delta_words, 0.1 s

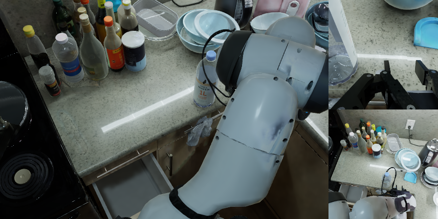R 261 986 764, -42 58 70, 85 -3 53, 45. Camera 1030, 0 83 55, 100 0 0

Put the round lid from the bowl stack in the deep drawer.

R right 8 up 6 away 42 cw 6 tipleft 1 close 1
